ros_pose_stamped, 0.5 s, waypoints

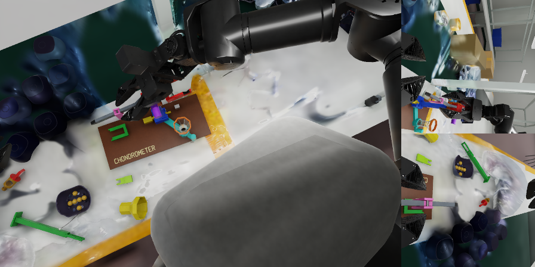R 402 162 201, -7 78 -62, 100 6 -4, 37. L 387 423 283, 52 -84 -18, -85 -53 0, 22. Camera 145 34 873, 19 -7 -98, -34 -94 0
right_pose: {position: {x: 0.4021, y: 0.1623, z: 0.2012}, orientation: {x: -0.621, y: -0.651, z: -0.286, w: 0.328}}
right_gripper: {position: 0.0367}
left_pose: {position: {x: 0.3871, y: 0.4227, z: 0.2829}, orientation: {x: 0.671, y: -0.374, z: 0.560, w: 0.310}}
left_gripper: {position: 0.0221}

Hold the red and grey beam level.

right_pose: {position: {x: 0.4069, y: 0.1118, z: 0.2671}, orientation: {x: -0.587, y: -0.597, z: -0.382, w: 0.391}}
right_gripper: {position: 0.0791}
left_pose: {position: {x: 0.3871, y: 0.4228, z: 0.2829}, orientation: {x: 0.671, y: -0.375, z: 0.560, w: 0.310}}
left_gripper: {position: 0.0237}
